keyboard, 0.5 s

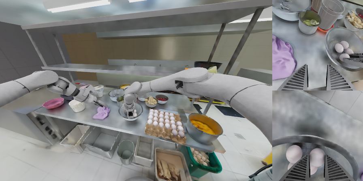R -73 547 553, -9 91 40, -98 0 -21, 35. L -290 432 543, 44 79 42, 89 -31 -33, 45. Base. Camera 631, 0 46 89, 100 0 0

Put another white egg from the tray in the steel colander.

R> a1 f5 w2 z16
